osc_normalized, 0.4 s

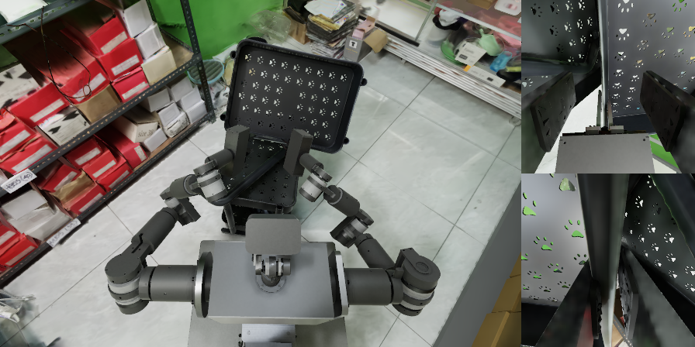R 560 -62 531, 79 35 -49, -58 19 -79, 9. L 489 70 616, 73 -38 -57, 55 -17 82, 48. Camera -131 18 1430, 52 1 -86, 2 -100 0

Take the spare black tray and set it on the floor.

[0.024, 0.123, 0.000, -0.013, -0.046, -0.004, 1.00, 0.002, 0.003, -0.003, 0.000, 0.000, 0.000, -0.11]
